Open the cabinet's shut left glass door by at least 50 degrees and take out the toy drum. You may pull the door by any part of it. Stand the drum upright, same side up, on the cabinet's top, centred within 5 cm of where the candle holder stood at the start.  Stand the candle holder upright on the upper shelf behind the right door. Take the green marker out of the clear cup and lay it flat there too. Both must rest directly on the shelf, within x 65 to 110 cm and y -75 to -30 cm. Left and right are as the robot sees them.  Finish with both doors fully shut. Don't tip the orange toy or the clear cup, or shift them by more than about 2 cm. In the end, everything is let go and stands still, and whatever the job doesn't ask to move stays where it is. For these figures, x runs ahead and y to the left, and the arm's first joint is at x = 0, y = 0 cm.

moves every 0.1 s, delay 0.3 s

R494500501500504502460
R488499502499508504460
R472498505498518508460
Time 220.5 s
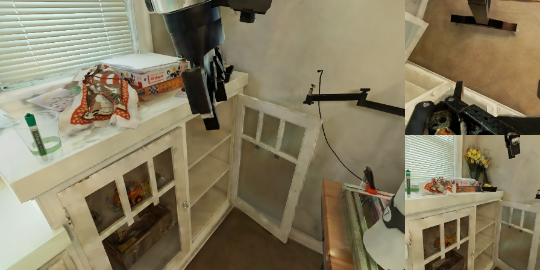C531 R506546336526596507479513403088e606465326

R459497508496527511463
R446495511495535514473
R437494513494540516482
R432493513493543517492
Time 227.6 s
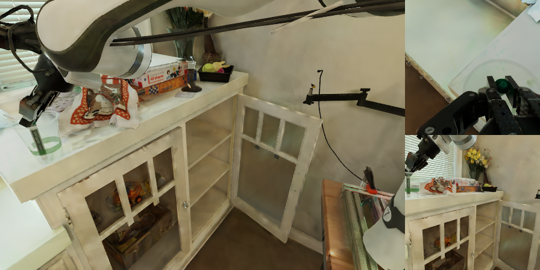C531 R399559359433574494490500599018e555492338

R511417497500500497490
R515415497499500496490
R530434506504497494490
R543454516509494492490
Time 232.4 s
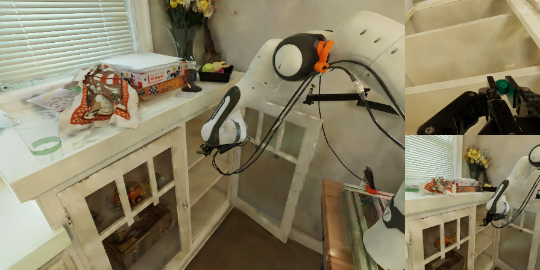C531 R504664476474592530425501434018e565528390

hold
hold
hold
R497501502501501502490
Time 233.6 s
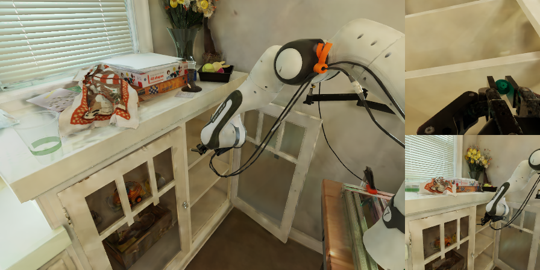C531 R497665479465587536427499432018e568535393

R476524527512498509490
R479523523511498508490
R482522521511499507490
R487521518509499505490
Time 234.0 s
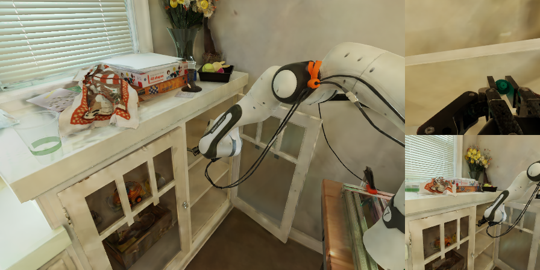C531 R488671486455578544429498430018e570553396

R489519514508499504490
R492515510507499503490
R494512507505499502490
R496508504504499501490
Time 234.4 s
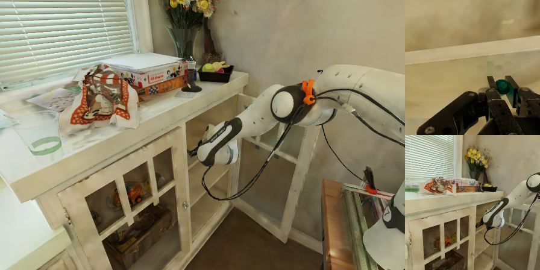C531 R484676490450572548429498429018e572566394

R496505502503499500490
R496504500
R495503499
R495503497
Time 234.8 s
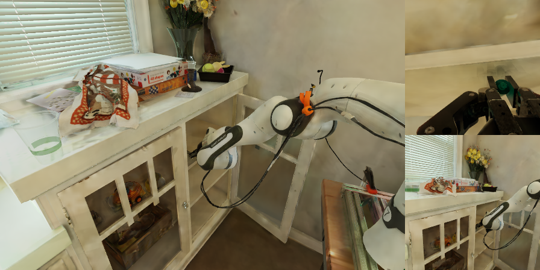C531 R484679492449569551429498430018e573575392

R495504496
R495504496
R497502497
hold
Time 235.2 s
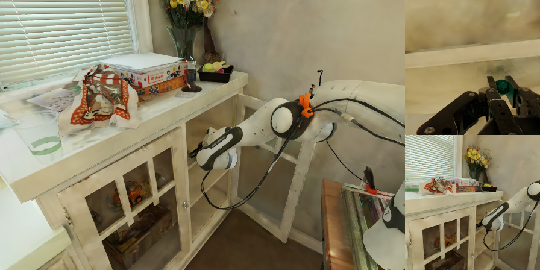C531 R483679493448568551429500429018e572576391

hold
R502500501
hold
hold
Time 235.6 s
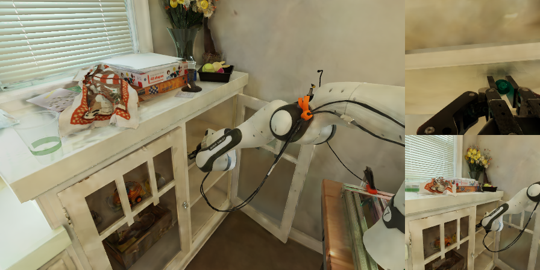C531 R482679492448568551430500429018e572578390

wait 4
R501500500500500500540
R500500500500500500540
R502498499499500500540
R503496498499500499537
R507490495497500498529
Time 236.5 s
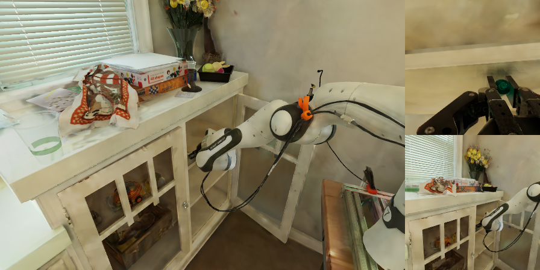C531 R482680492448568551430500429022e572577390

R510484492496500497520
R515477488495500496511
R521471484494500495500
R528468479492501494500
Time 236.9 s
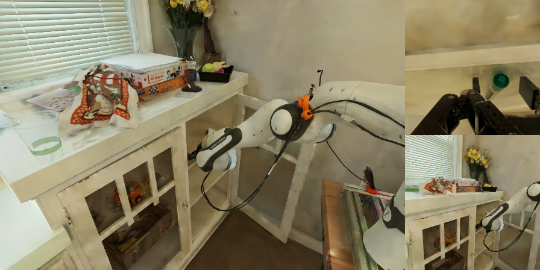C531 R483679492449569551430501429057e572575391

R534466473491501493500
R538465469490502493500
R540463465489502493500
R543458462489502492500
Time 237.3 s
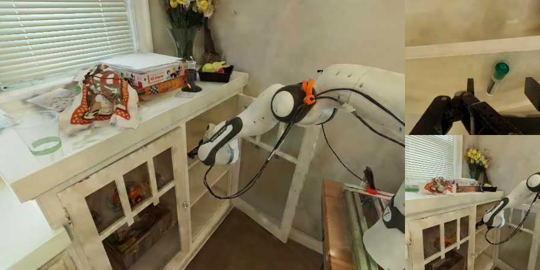C531 R488673491453574548431502428064e572559396

R545453459488502492500
R550444456487502491500
R553436453486502490500
R553428454487503491500
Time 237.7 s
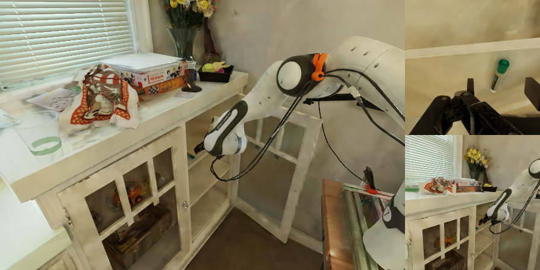C531 R498663486458580543430502428064e574539398

R551423454488503492500
R541418459491504495500
R533415464494504497500
R523412470498504500500
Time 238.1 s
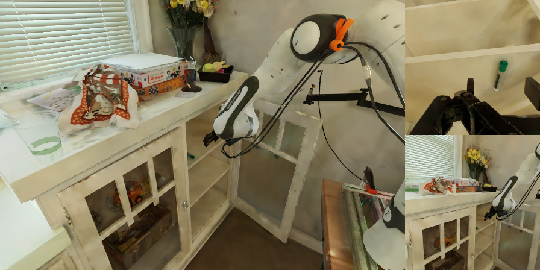C531 R509649481465587536430502429064e578518395

R516411475500504502500
R510411478502504503500
R507412480502504504500e522446447
R501412481503503505500
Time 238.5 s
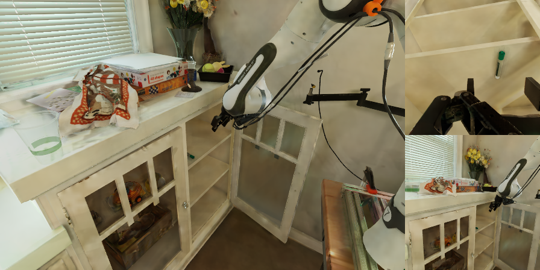C531 R518621476469588535427502431064e586494383

R496411482504503506500
R490411482506501506500
R486412482508501506500
R480419487508502506500
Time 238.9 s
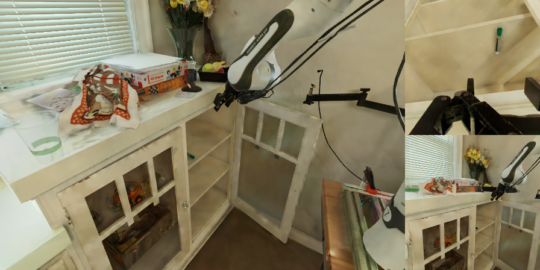C531 R519598476466585540424500435064e591482372

R475426491507502506500
R467440502505502505500
R461451515505502504500
R458462525504501504500
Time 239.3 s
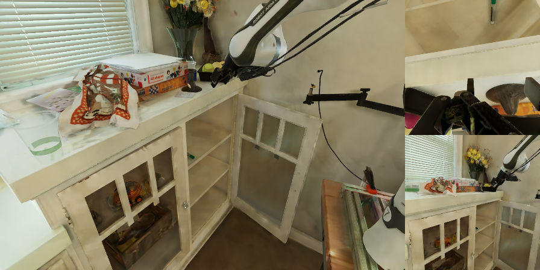C531 R513569474460578548423501436064e596474360

R456471532504501503500
R461482530503501502500
R466490527
R476497519
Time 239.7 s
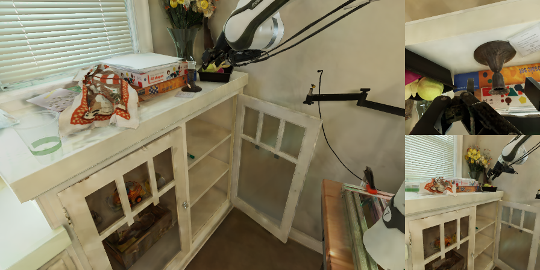C531 R504555477457574552423500436064e595473357

R483500512
R489501507
R491500504
R492500502
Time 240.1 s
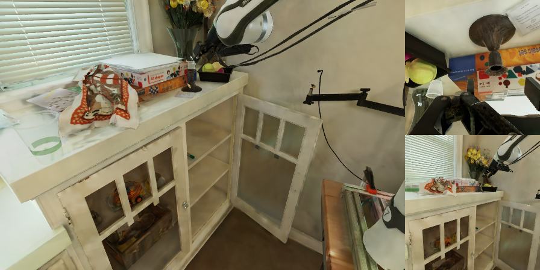C531 R497551483456572553423500437064e592475361

R492500501
R493501501
R496501501
R498501501
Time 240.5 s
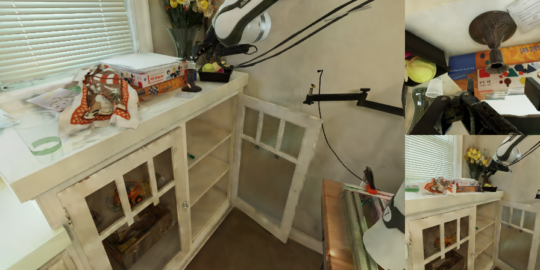C531 R496551484456572554423500437064e591476362

hold
hold
hold
hold
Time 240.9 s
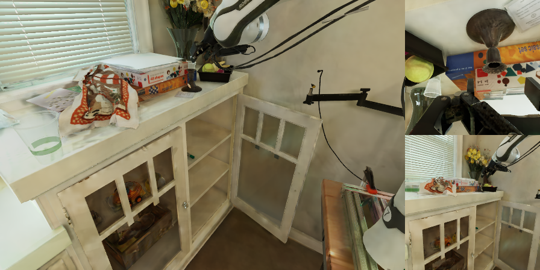C531 R494551484457572554422500437064e590477363

hold
R498504501501500501500
R496508503502500502500
R491518508504500504500
R486527513506500505500
R482533518507500505500
R480536521506500505500
R480529523505500504500
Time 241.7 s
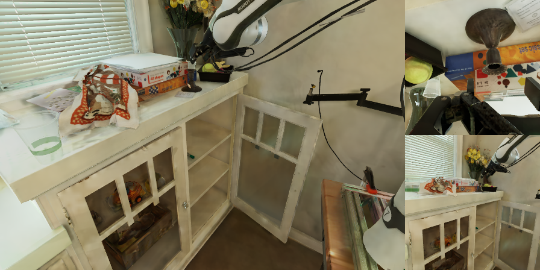C531 R493554485456571555422500437064e589478365

R482521523504500503500
R486511520503500502500
R490504516503500502500
R494499511503500502500
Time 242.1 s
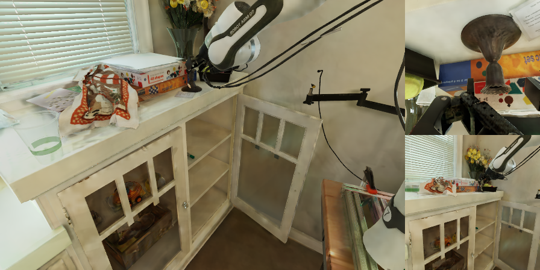C531 R488565489453568557422500437064e584484371

R497497508
R498497505
R499497504
R500498503
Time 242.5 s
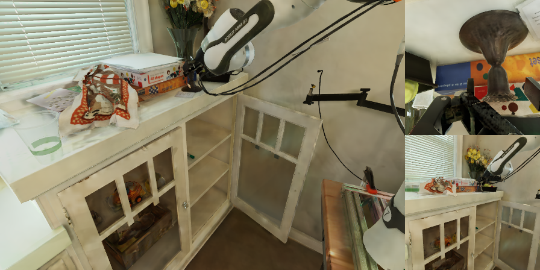C531 R485568493453567558423500437064e581488374

R500498503
R500499502
hold
hold
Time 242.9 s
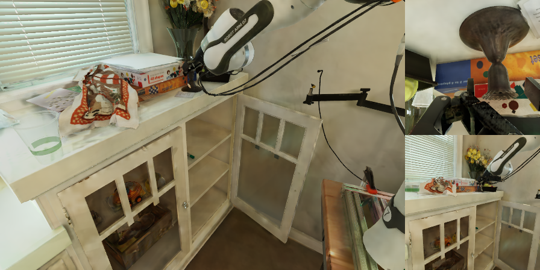C531 R485567493453566558423500437064e581488374

hold
hold
hold
R501500500499500500460
